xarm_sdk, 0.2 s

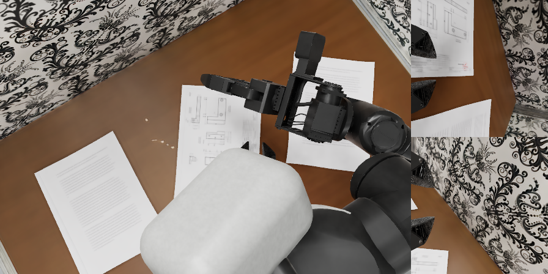R 374 -163 259, 76 38 -53, -20 -64 -75, 43. L 240 -207 43, 73 -51 -45, -57 -82 0, 31. Camera 105 20 1130, 20 -12 -97, -53 -85 0
right.set_servo_cartesian([374.3, -163.3, 258.7, -125.2, -24.1, -47.3])
right.set_gripper_position(394)
left.set_servo_cartesian([240.1, -207.3, 42.9, -179.5, -63.0, -35.4])
left.set_gripper_position(287)

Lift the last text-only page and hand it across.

right.set_servo_cartesian([374.3, -163.3, 258.7, -125.3, -24.1, -47.3])
right.set_gripper_position(382)
left.set_servo_cartesian([252.0, -186.0, 44.1, -183.3, -62.7, -28.1])
left.set_gripper_position(301)
